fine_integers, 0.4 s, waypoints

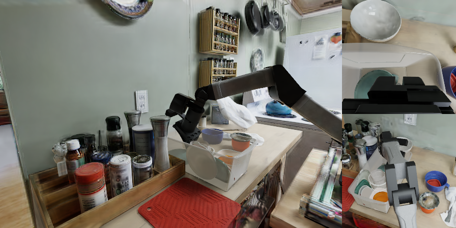R 473 281 24, 53 -10 -84, 3 -99 13, 0. Camera 23 757 312, 74 -64 -21, -65 -76 -2
47262,28128,2357,29030,940,8333,0

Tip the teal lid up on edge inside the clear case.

47047,29557,2330,29627,844,8335,0
